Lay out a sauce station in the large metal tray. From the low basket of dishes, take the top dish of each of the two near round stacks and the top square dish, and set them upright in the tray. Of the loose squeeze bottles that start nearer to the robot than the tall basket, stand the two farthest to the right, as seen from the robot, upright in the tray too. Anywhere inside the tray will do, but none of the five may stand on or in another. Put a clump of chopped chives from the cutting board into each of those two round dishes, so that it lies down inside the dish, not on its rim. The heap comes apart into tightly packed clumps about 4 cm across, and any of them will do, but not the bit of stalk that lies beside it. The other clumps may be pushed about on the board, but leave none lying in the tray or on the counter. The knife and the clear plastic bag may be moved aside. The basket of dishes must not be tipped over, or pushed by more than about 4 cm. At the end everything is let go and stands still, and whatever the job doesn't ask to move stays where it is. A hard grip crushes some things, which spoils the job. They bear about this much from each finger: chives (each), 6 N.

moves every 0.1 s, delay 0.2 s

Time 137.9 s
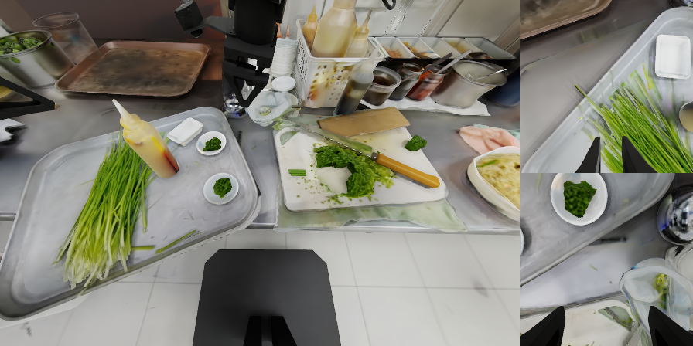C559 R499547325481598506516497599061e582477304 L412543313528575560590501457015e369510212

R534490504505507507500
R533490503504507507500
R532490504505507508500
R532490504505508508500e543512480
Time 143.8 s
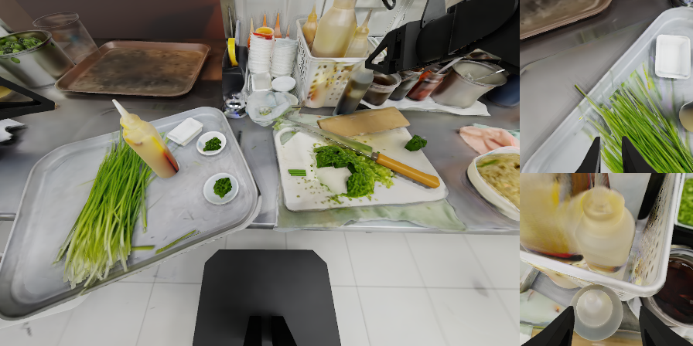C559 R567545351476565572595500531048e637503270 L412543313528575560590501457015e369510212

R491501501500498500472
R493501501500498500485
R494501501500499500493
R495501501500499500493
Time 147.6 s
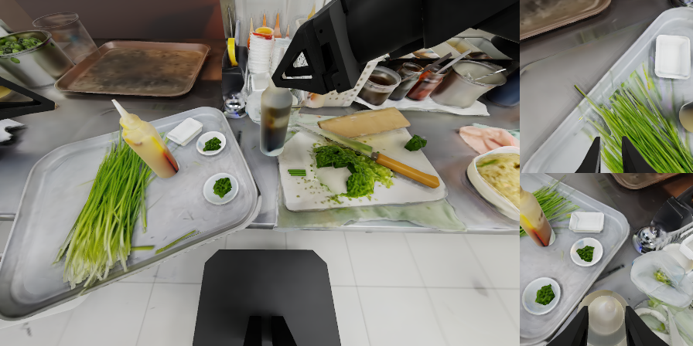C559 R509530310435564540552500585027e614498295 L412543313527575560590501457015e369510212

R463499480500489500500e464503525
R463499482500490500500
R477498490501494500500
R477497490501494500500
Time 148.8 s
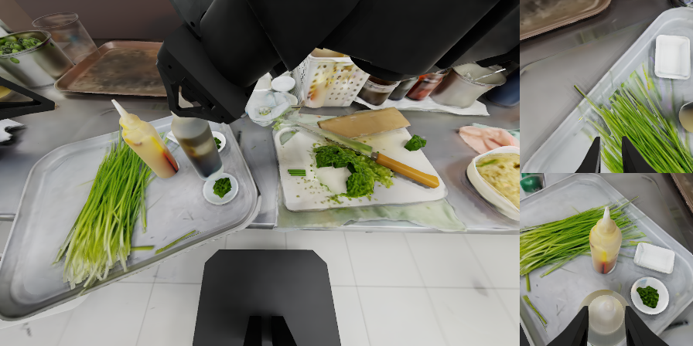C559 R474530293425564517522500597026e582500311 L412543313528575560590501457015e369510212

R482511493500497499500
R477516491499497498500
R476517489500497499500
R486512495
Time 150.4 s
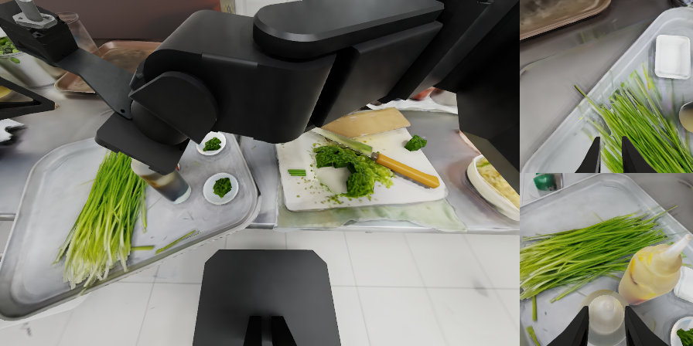C559 R458543289425564514518500598026e562508315 L412543313528575560590501457015e369510212

R499503498
R499502497
R499502497
R499502497
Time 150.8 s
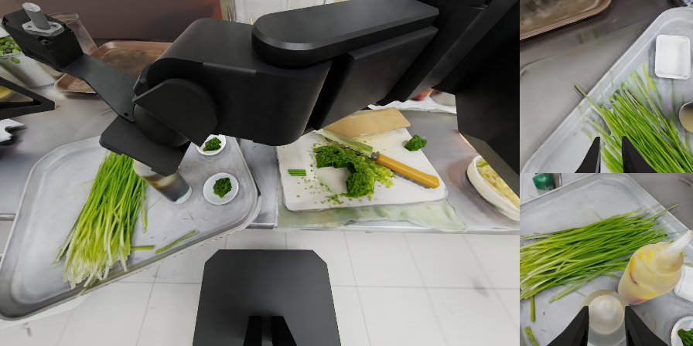C559 R458544289425564514518500598026e561508316 L412543313528575560590501457015e369510212

R500502498
R500502498
R501502499
R501502498
R501502499
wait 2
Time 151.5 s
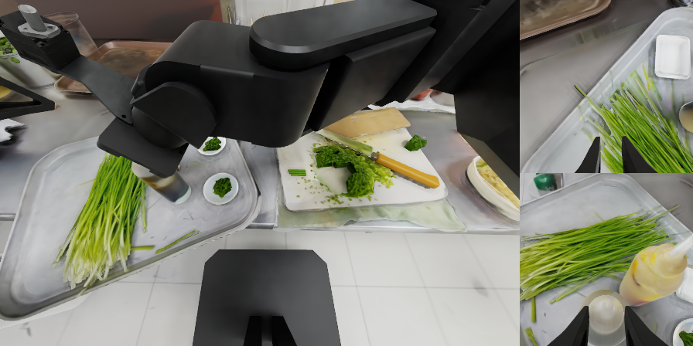C559 R458544289424564514518500598026e561508316 L412543313528575560590501457015e369510212

R501501499500499499530
R501501500500499499531
R500499501500500500520
R500497501
R500497501
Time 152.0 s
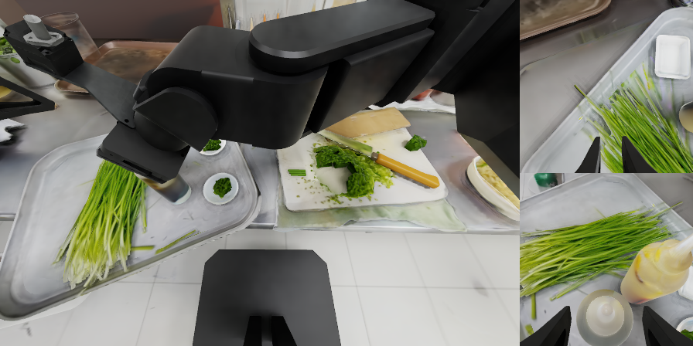C559 R458545288425565513517500599055e561508316 L412543313528575560590501457015e369510212

R500497501
R500498501
R503495501
R507492500
R514485499
R521480497
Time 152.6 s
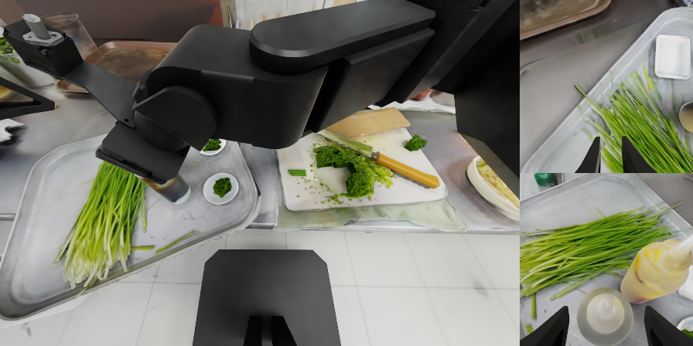C559 R458545288425565513517500599055e562508315 L412543313528575560590501457015e369510212

R525477499
R525477497
R523479497
R521480497
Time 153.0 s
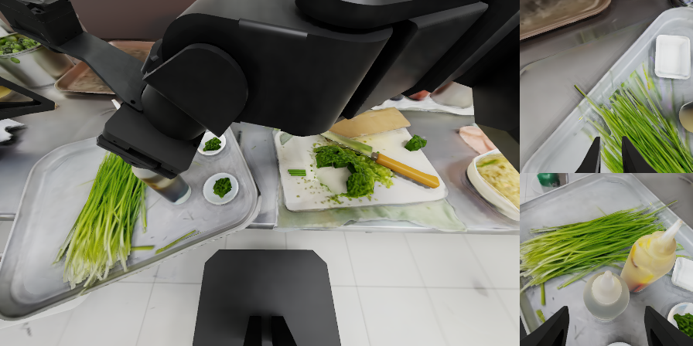C559 R466538286425565512517501599055e568505315 L412543313528575560590501457015e369510212

R516486498
R512489499e513500498
R507494500e507502499
R503496501
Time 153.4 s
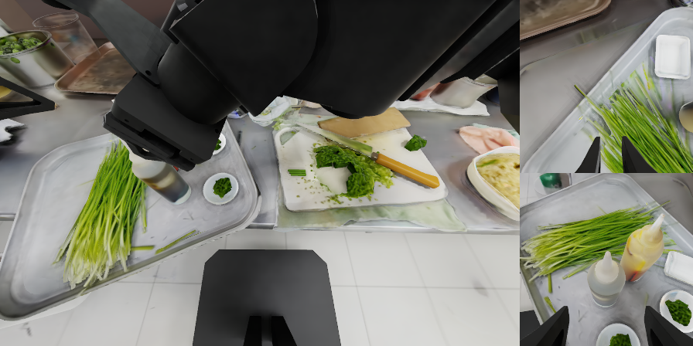C559 R472533285426566512517500599055e574503314 L412543313528575560590501457015e369510212

R503498502
R503498502
R503499502
R502499502
R502499501
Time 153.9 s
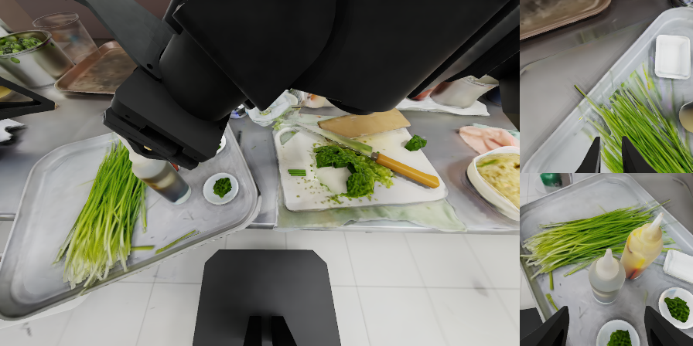C559 R472532285425565513517500599055e575503314 L412543313528575560590501457015e369510212

hold
hold
hold
hold
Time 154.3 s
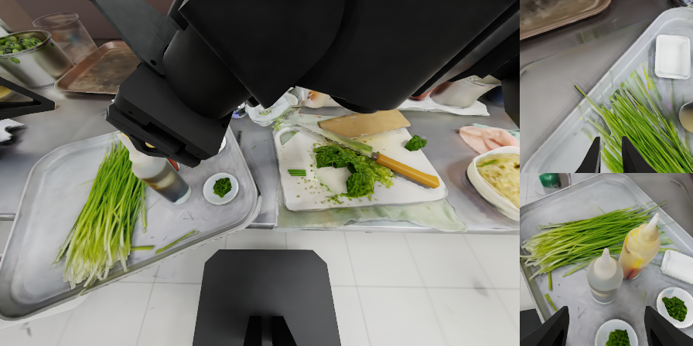C559 R472532286425565513517500599055e575503313 L412543313528575560590501457015e369510212

hold
hold
hold
hold
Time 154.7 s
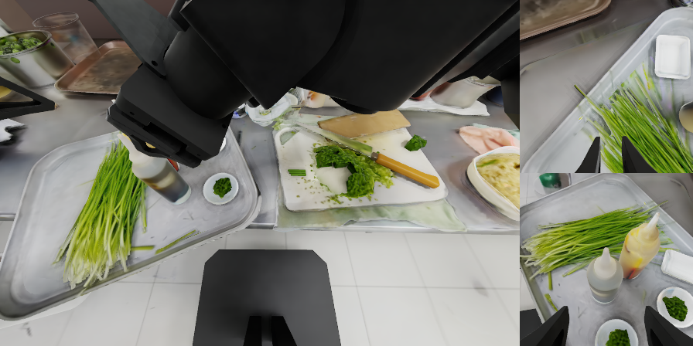C559 R472532286425565513517500599055e576503313 L412543313528575560590501457015e369510212

hold
hold
hold
hold
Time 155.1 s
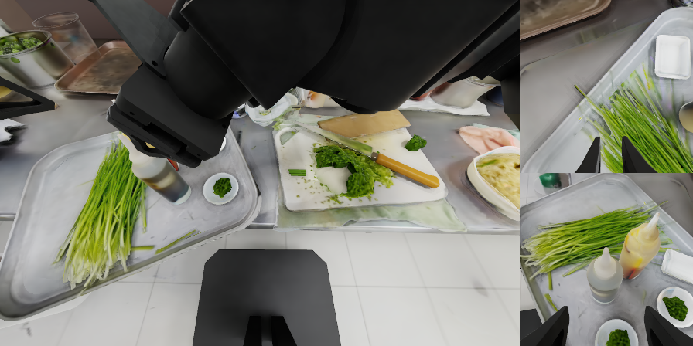C559 R472532286425565513517500599055e576503313 L412543313528575560590501457015e369510212

hold
hold
hold
hold
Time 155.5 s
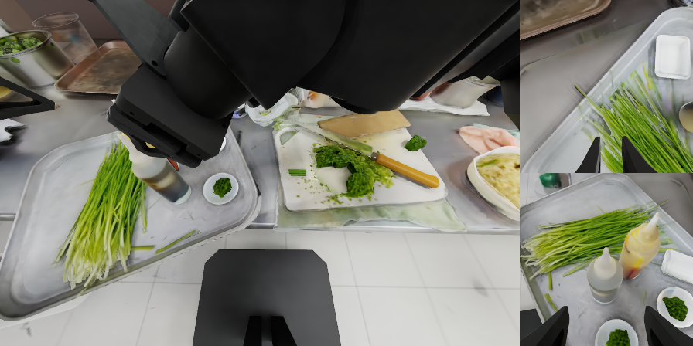C559 R472532286425565513517500599055e576503313 L412543313528575560590501457015e369510212

done
